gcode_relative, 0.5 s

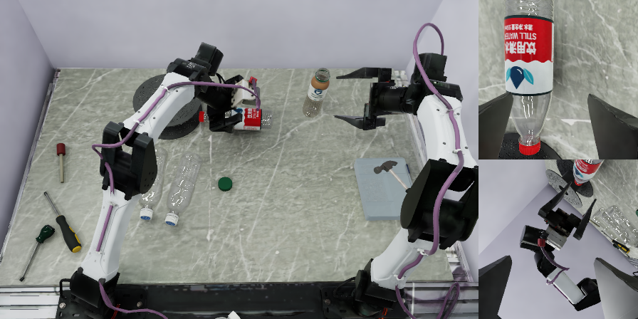R 421 -260 243, 53 64 -56, -72 0 -69, 87. L 478 3 95, 10 -65 -76, -99 3 -16, 80. Camera -176 13 948, 52 -3 -86, -2 -100 2

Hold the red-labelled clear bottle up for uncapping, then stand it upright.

T1 G91 G1 X-5.7 Y1.4 Z2.0 A-1.2 B-1.6 C0.7 S88.0
T2 G91 G1 X5.7 Y-1.3 Z-0.9 A-1.5 B-1.8 C-1.5 S79.9
